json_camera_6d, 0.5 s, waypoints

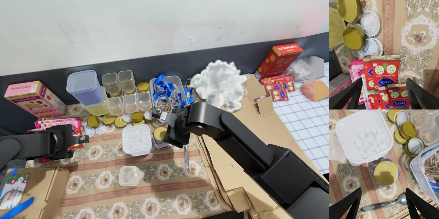R 14 78 517, -46 34 82, 26 -83 49, 70. L -358 119 564, -6 14 99, 10 99 -13, 69. Base. Camera 628, 0 -50 -86
{"right": {"position": [0.014, 0.078, 0.517], "rotation": [-0.849, -0.440, -0.292, 0.265, -0.833, 0.486], "gripper": 0.070}, "left": {"position": [-0.358, 0.119, 0.564], "rotation": [0.993, -0.096, 0.069, 0.105, 0.986, -0.131], "gripper": 0.069}, "base": [0.000, 0.000, 0.000]}

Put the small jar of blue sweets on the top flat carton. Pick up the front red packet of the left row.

{"right": {"position": [-0.002, 0.085, 0.524], "rotation": [-0.871, -0.421, -0.251, 0.259, -0.830, 0.495], "gripper": 0.071}, "left": {"position": [-0.359, 0.123, 0.576], "rotation": [0.992, -0.104, 0.070, 0.113, 0.984, -0.138], "gripper": 0.069}, "base": [0.000, 0.000, 0.000]}
